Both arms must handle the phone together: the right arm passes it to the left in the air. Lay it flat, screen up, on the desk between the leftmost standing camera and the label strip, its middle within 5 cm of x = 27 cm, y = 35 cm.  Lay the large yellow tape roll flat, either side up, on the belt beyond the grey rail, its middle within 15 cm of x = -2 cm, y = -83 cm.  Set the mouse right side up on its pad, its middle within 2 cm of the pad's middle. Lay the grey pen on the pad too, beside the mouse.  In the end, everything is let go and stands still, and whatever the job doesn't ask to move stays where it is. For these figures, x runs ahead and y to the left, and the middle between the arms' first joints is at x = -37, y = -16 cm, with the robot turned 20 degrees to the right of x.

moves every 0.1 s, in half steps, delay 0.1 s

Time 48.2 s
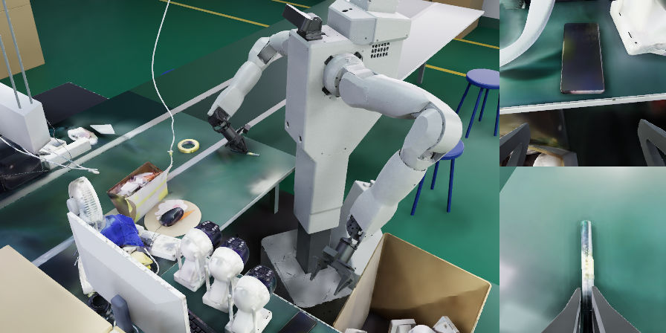C535 R498829747564574480471500404009e526736830 L559809519446560442427500568089e633678539

R501444504
R495434507
R496458505
R498484506
hold
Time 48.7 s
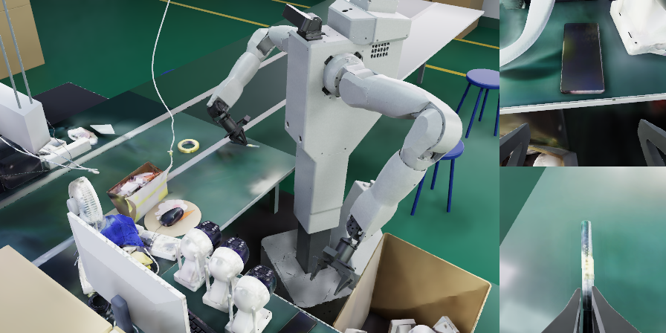C535 R498817747564574480471499404009e523727833 L559809519446560442427500568089e633678539

R504502501
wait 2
R492502476500510500491
R479500452500520500491
R471500432498526499491
R467498426497526501491
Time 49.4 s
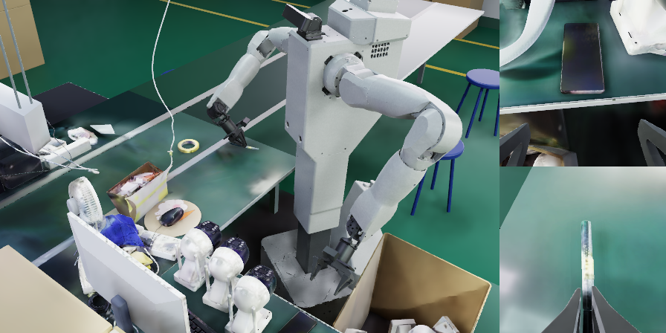C535 R497818742563574476463502407009e523731832 L559809519446560442427500568089e633678539

R463498427497526501491
R463496427497526501491
R463496427497526501491
R465496426497526501491
R465496426497526501491
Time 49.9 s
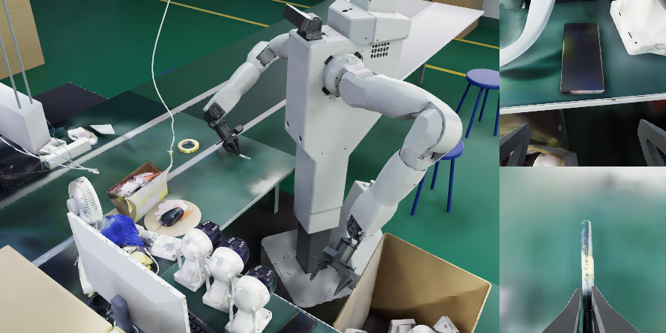C535 R489818725555574462442502418009e523743826 L559809519446560442427500568089e633678539

R466496428497526501491
R464496429497526501491
R464496429497526501491
R465496428497526501491
R465496428497526501491
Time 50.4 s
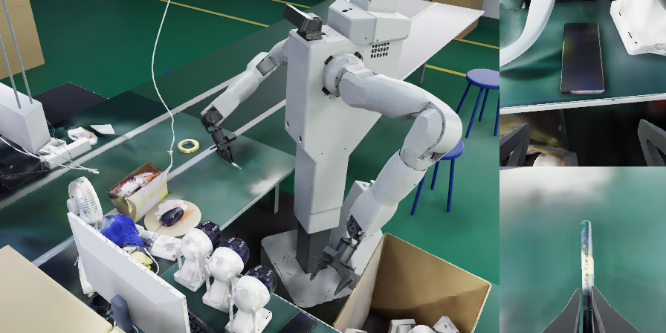C535 R481818708545574450424502435009e523754818 L559809519446560442427500568089e633678539

R464496429499526502491
R464496429500526500491
R466496428498526499491
R465496428497526501491
R468496429497526501491
